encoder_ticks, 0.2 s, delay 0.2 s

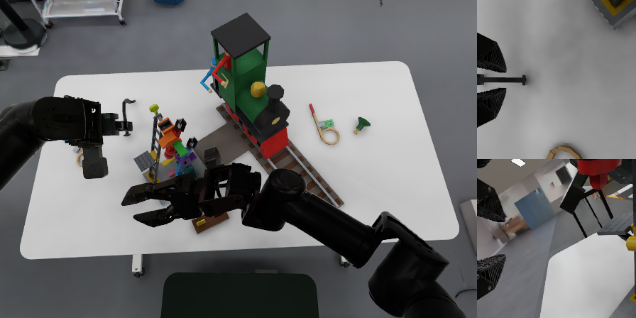R joints -39 -18 62 -89 -160 27 -37, 319 234 192, -13 94 -30, -47 -33 -82, 44. L joints -68 49 -75 -69 -77 -46 -31, 599 342 58, 45 2 -90, -4 100 0, 22. Camera 161 -12 856, 39 1 -92, 0 -100 -1
1608,1838,2751,1032,224,2352,1628,44,1273,2601,1197,1268,1170,1519,1695,22

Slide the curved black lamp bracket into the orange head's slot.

1608,1838,2751,1032,224,2352,1628,45,1272,2575,1185,1313,1146,1529,1727,23
